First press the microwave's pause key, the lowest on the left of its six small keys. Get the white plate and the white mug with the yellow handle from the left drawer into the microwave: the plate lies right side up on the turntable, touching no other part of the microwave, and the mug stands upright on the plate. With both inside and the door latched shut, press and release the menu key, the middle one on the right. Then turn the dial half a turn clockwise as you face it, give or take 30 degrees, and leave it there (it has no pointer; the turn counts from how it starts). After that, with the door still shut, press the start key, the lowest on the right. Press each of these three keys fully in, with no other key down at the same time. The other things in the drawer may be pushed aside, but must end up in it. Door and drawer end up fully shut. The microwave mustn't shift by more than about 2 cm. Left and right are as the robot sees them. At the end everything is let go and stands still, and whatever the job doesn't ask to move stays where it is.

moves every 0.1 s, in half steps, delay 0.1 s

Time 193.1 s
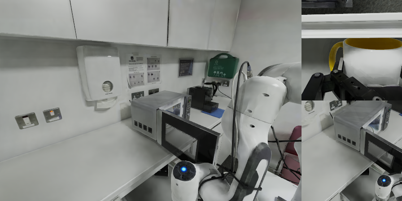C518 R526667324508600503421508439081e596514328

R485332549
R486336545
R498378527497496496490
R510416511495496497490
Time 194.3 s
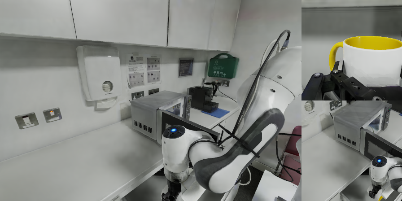C518 R521639333509600503422509438081e612506326

R506502501
R506508499
R504508499
R500506500
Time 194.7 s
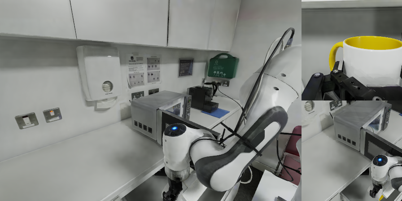C518 R522639333510599503422509438081e613505326

R496504501
R494502501
R494502501
R494502501
R494502501
R494502501
R494502501
R496502501
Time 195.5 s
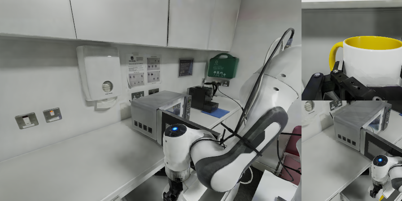C518 R522639333509600503422509438081e613505326

hold
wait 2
R487462510484506500490
R475420522467514499490
R465378534455518499490
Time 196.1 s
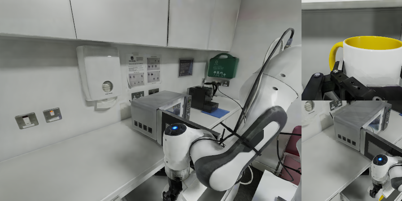C518 R520637333508600497420505440081e613505326

R460348544451518497490
R462336542449516498490
R465336538447516498490
R471342535447516498490
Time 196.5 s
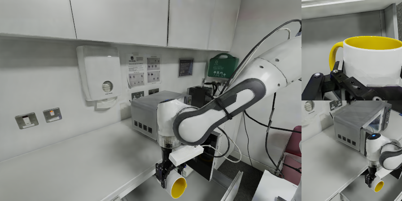C518 R515619340506597475414492449081e616504329

R473346536445518500490
R478350540445518500490
R479352546446518502490
R481356551446518502490
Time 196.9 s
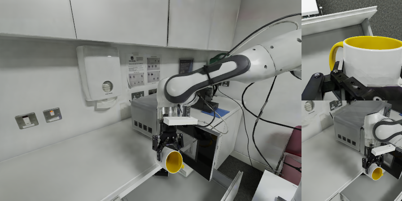C518 R512597347500587451409479463081e617504333

R484358555446520504490
R491362560446520506490
R498366565446522506490
R506372570449524508490
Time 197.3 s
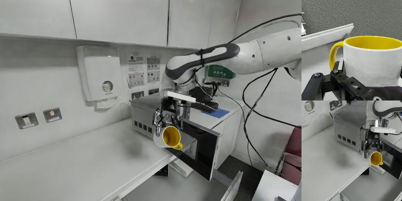C518 R511574357486569429407466484081e618505339

R511376573451526507490
R520384576451528507490
R526390577453530507490
R531406572456530505490
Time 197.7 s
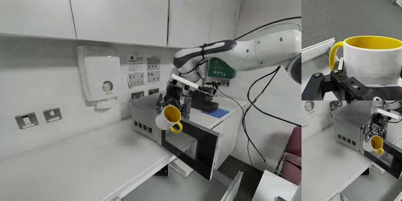C518 R513559367471552420410458505081e619506343

R534420568460530504490
R538434563462530504490
R543444558462530506490
R551456557462532506490
